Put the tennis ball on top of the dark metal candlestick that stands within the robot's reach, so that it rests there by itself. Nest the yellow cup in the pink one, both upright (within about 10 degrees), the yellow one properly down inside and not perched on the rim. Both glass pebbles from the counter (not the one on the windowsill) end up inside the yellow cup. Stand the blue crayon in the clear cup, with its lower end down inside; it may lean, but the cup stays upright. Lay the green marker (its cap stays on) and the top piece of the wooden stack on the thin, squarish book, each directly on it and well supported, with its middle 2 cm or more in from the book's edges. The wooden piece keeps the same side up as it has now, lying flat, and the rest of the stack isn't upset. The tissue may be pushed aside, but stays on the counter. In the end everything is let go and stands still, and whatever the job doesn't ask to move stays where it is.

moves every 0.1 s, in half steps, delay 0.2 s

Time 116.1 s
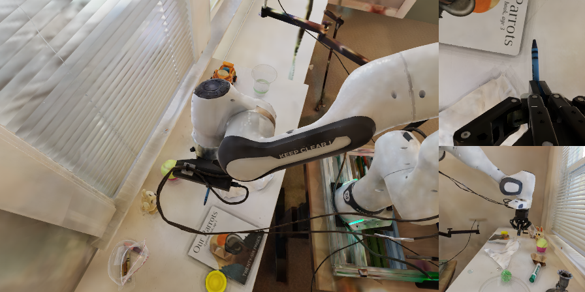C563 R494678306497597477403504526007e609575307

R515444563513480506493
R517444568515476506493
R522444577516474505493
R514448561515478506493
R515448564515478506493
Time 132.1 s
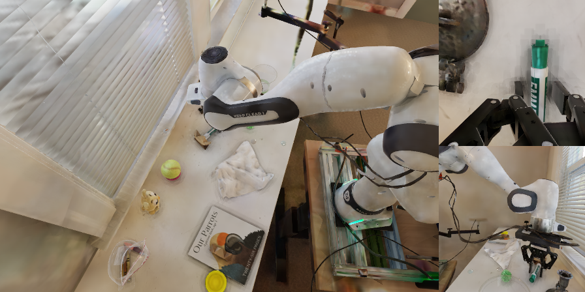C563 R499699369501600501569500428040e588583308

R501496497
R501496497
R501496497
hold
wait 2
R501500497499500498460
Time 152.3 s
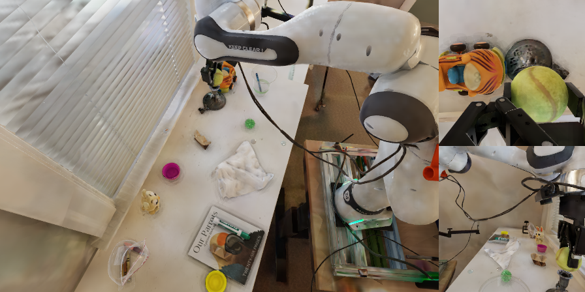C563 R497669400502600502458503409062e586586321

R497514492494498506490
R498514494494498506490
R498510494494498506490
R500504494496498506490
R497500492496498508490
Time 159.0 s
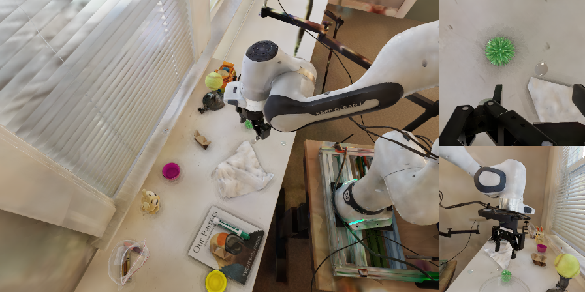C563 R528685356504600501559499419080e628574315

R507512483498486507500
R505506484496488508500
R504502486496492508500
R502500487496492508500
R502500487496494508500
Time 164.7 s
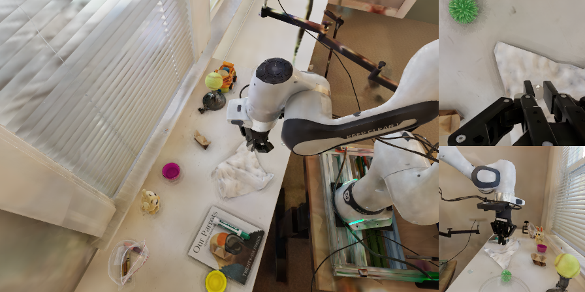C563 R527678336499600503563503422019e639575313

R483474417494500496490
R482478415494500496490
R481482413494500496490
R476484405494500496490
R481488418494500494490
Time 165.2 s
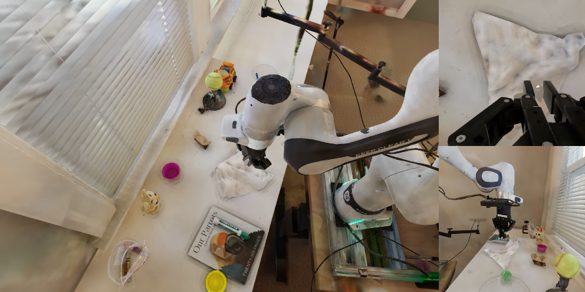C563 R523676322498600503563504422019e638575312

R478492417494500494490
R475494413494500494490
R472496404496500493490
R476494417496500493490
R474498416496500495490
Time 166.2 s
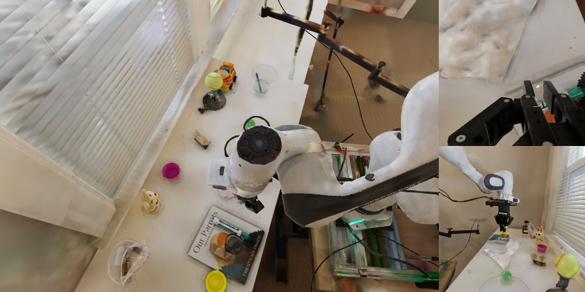C563 R516676293499600503563503422019e629574308

R463506403
R468506416
R466508412
R466510410
R464512400
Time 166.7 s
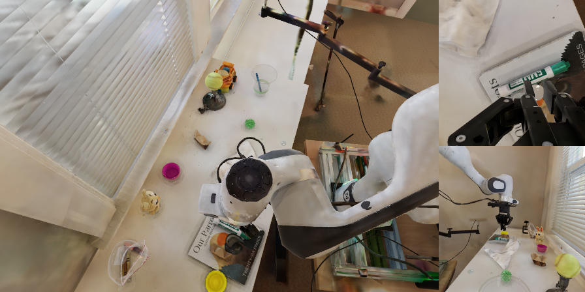C563 R511677279499600502563502422019e622574305

R469510413
R468512412
R468514410
R465516402
R469514415
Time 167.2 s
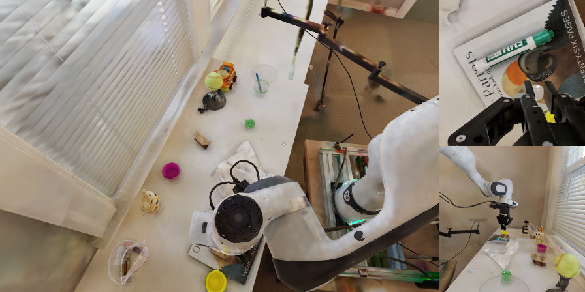C563 R507680265499600502563502422019e614575301

R469518415
R469520420
R472520423
R474518429
R477516438
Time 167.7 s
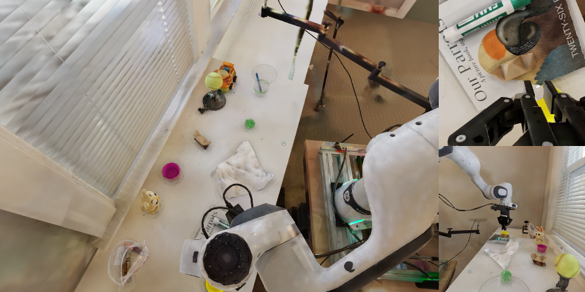C563 R503684252499600502563502422019e606577297

R481508456
R485510467
R490512476
R491514480
R494516481
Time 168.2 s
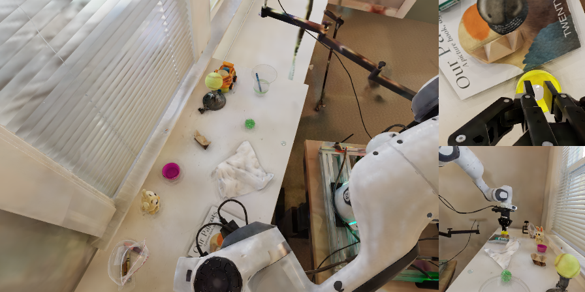C563 R500688244500600501563501422019e600579294

R494516481
R496516480
R496514480
R496508482
R497504484
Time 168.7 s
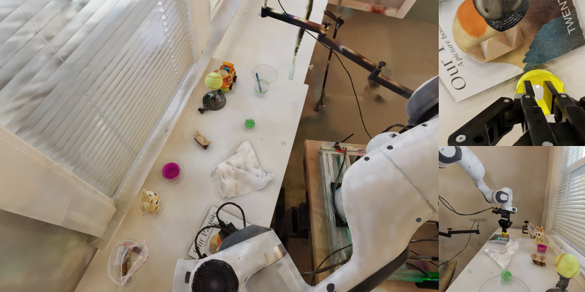C563 R500691243500600501563501422019e598580293

R497498486
R498496488
R498496488
R498496488
R498496488
R497498492
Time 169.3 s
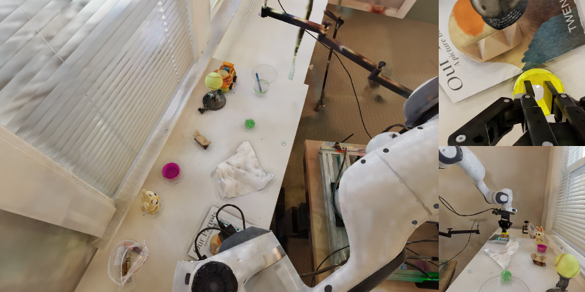C563 R500693242500600501563501422019e597580292

R499500496
hold
hold
hold
R503498501
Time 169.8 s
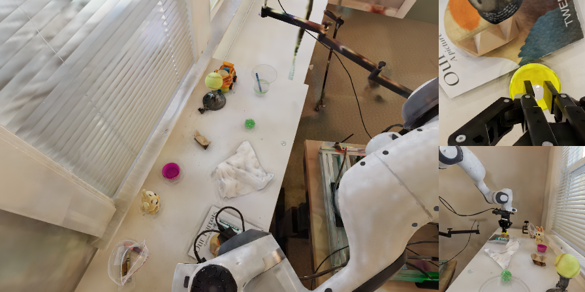C563 R499692241500600500563500422019e597580292

R504498501
R504498501
R503498501
hold
hold
hold
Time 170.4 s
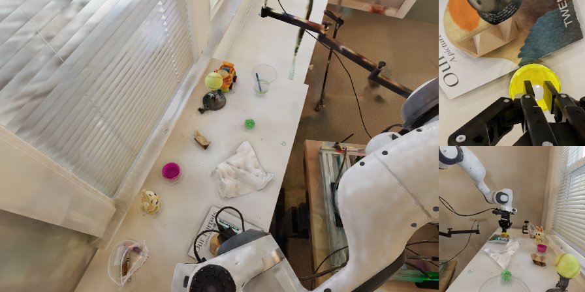C563 R499692241501600500562500422019e597580292

hold
R501498502500500500514
R501498502500500500506
R501498502500500500506
hold
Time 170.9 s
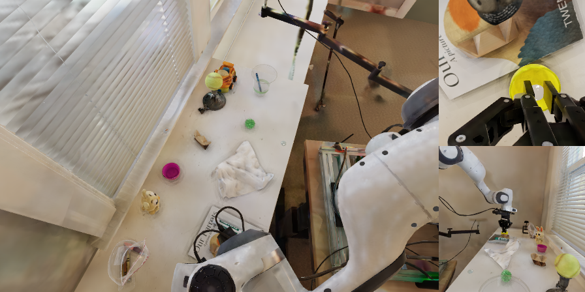C563 R499692241501600500562500422023e597580292

hold
hold
R504478505
R508458510500504500500
R520452535500512500500
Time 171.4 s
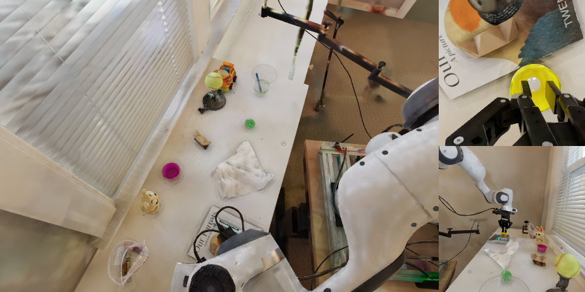C563 R499692241501600500562500422025e597580292

R532452559501518502500
R546462580501524502500
R557476593501528502500
R564486597501530502500
R556492572501524502500
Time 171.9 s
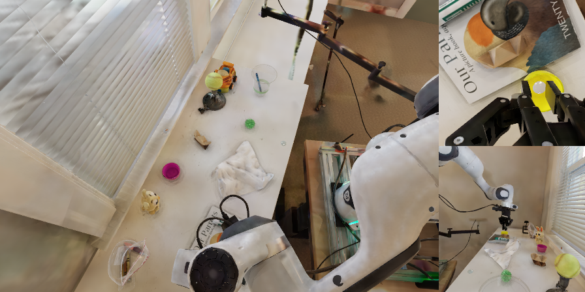C563 R501685248502600501557500418025e602578295

R558496571499524503500
R558498573499526503500
R560500583499528504500
R548500568499522504500
R549500570500524506500
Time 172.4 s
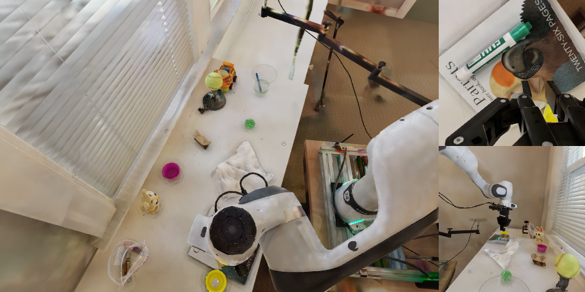C563 R510683264503600500544499410025e613575301

R550502572500526506500
R553504581500528506500
R543504566500522506500
R543504570503522508500
R546504573503524508500
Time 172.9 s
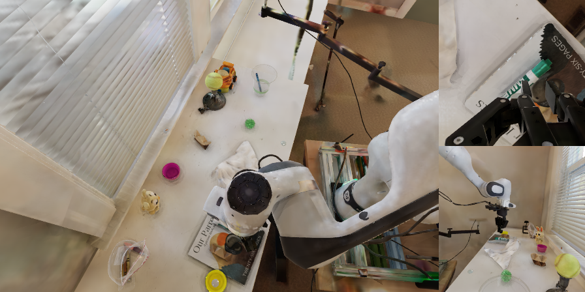C563 R517683277504600500532498405025e623574305

R550506585503528508500
R541506571503522508500
R542504575504522507500
R543506578505524509500
R549508589506526506500
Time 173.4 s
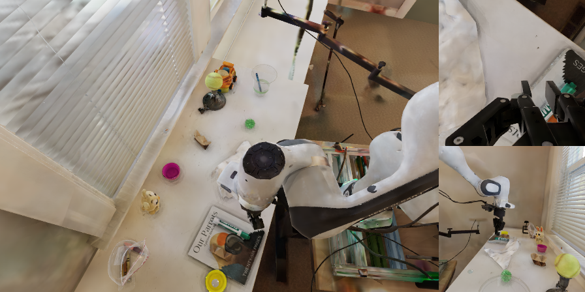C563 R524683288504600498521497402025e631574308

R541506573506522506500
R542506575506522506500
R545506578506524506500
R551508588506526506500
R543508572506522506500
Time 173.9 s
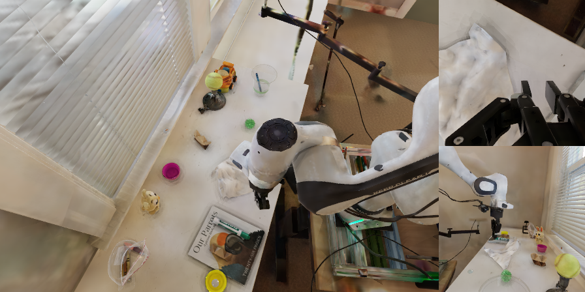C563 R531684302503600498508498400025e640575310

R546508573506522504500
R548508575506524504500
R552508586506526504500
R544506569506522504500
R547506571506522504500
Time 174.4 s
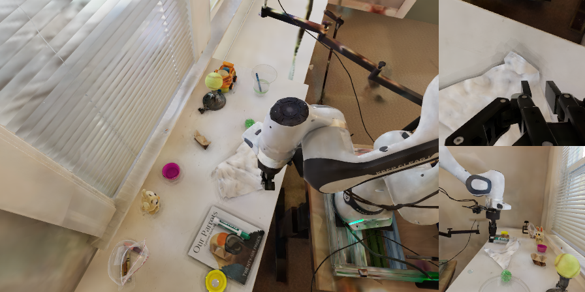C563 R537685315502600497495498400025e648577310

R550508574507524502500
R554510585507526502500
R544508569507522502500
R547508571507522502500
R548510573507522502500
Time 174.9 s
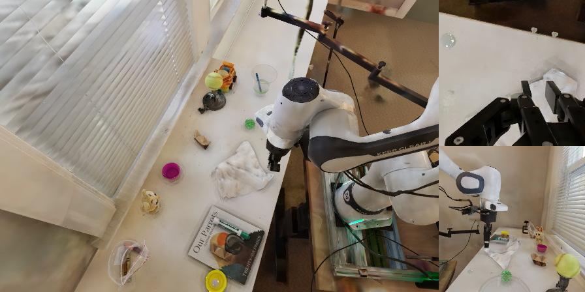C563 R543685327502600497483498402025e653578308

R552510580507524502500
R545510565505522503500
R541508558505518503500
R536508549506516500500
R532508546506514500500
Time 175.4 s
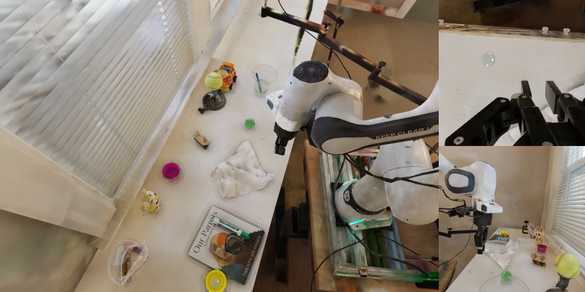C563 R550686340501600497470498404025e657579306

R529508541506512500500
R527508535506510500500
R523508530506510500500
R522508527506508500500
R521508525506508500500
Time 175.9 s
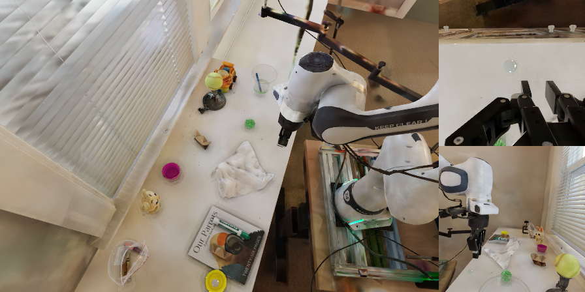C563 R554687347501600497463498407025e657580305

R519508525506508500500
R519508525506506500500
R516508522506506500500
R514506516506504500500
R510506511506502500500
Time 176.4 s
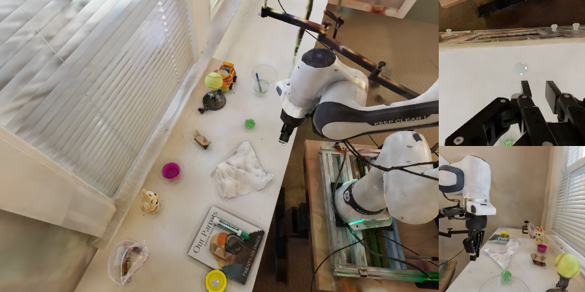C563 R556687350501600497460498408025e658580304

R510506509506502500500
R510506509506502500500
R510506509506502500500
R506506506
R503504503
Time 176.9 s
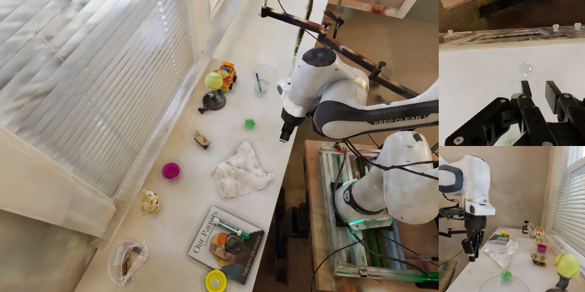C563 R557687351501600498460499408025e658580304

hold
hold
hold
hold
hold
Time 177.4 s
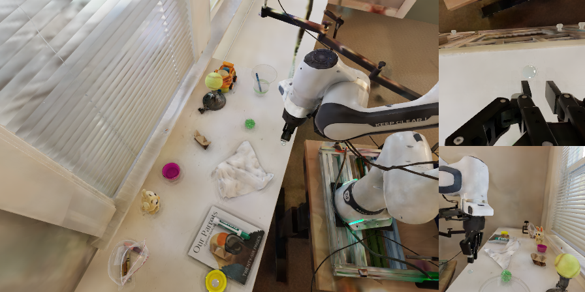C563 R558688352501600499459500409025e658580303

hold
hold
hold
R504518499500500500513
R506532500500500500513
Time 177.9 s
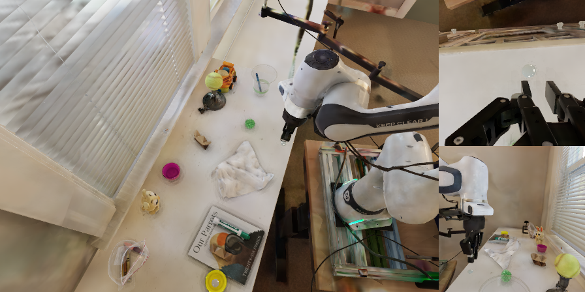C563 R558688352501600500459500409025e659580303

R508542499500500500510
R509542501
R507538502
R506532504
R504530505
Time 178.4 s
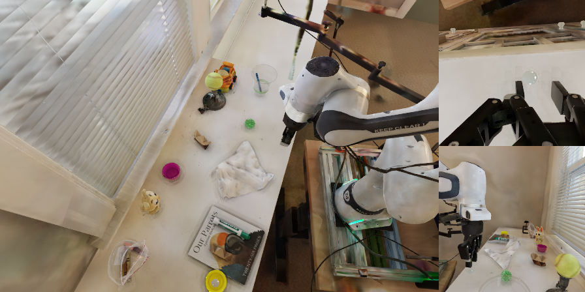C563 R559693351500600501459500409038e658580303

R504528507
R504526507
R504526507
R503520508
R502514506
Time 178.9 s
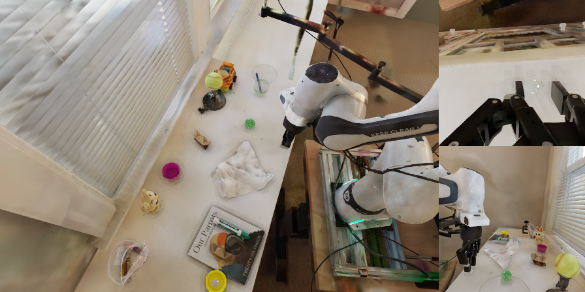C563 R560697351500600501459501409038e657579303

R500510506
R500508506
R500506506
R500506506
R500506506
R499504504
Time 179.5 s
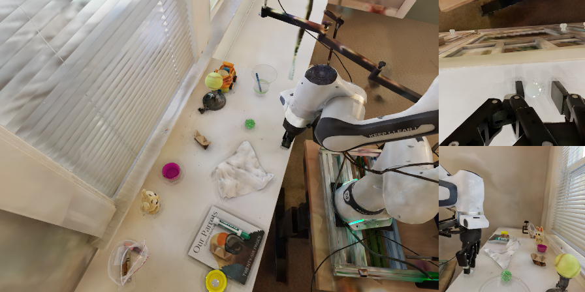C563 R560698351500600501458500409038e656579303

hold
R496498501
R496496501
R496496499
R496496499
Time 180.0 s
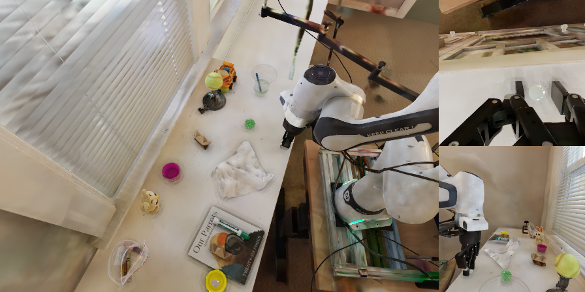C563 R561699351501600500458500409038e655579304

hold
hold
hold
hold
R502500499499500498462
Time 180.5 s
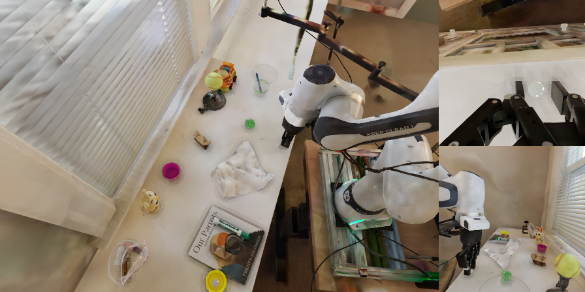C563 R560699352500600500459500409038e655579304

R502500499499500498462
R502500499499500498466
R502500499500500500476
R501500497500500500481
R501500497498500501481
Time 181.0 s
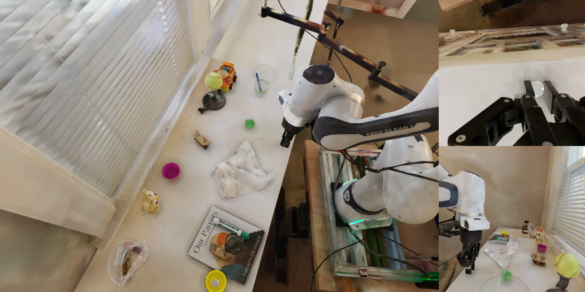C563 R560699352500600500459501409019e654579304

R501500497498500501481
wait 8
R500478494
R497458491
R484446472
R470438455
R459446436
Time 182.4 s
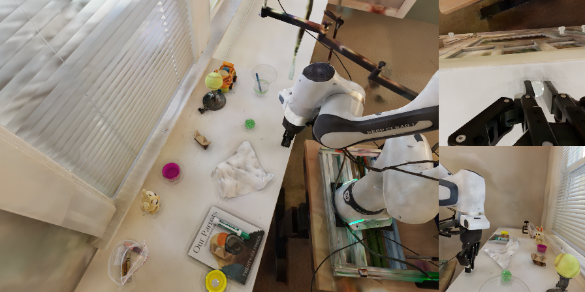C563 R560696350501600498459499409019e656579304

R455456422
R452464419504504501490
R465474440504504501490
R464478443504504499490
R463480439504506499490
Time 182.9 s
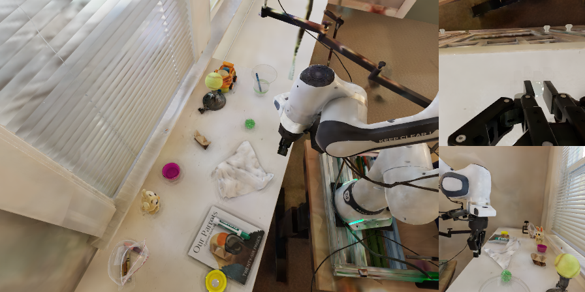C563 R553689338500600498461498408019e659580304

R455478429504506501490
R463484445506506500490
R460488444506506498490
R457490441504506499490
R449490429503506497490
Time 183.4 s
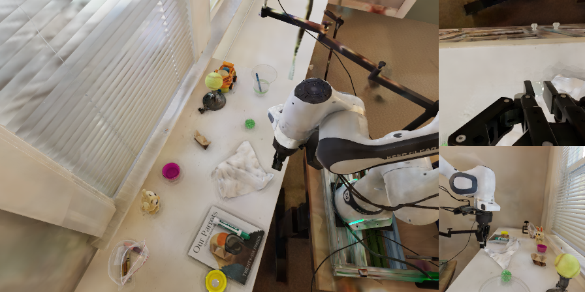C563 R546685324500600498461498408019e658580305

R458494444503506497490
R455496441503506497490
R452498438503506497490
R446496427504506499490
R454498444504506499490
